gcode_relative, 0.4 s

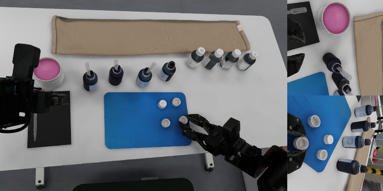R 385 -111 16, 66 54 -53, 64 -77 0, 26. L 442 300 106, 39 -33 -86, -26 -93 24, 24. Camera 147 209 855, 36 -20 -91, -8 -98 18

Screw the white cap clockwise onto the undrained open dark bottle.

T1 G91 G1 X0.8 Y5.7 Z32.4 A2.6 B2.3 C-0.7 S17.9
T2 G91 G1 X-16.4 Y-57.2 Z34.0 A-9.3 B-10.4 C-9.8 S30.6
